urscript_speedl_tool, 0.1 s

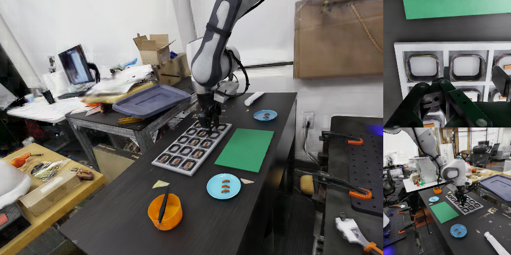R 1 407 717, 0 100 0, -55 0 -83, 58. Camera 450, -10 47 88, 98 22 0

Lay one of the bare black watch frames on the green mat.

speedl(in_tool([-0.006, -0.004, 0.027, 0.00, 0.00, 0.00]), a=5)
rq_move(87)
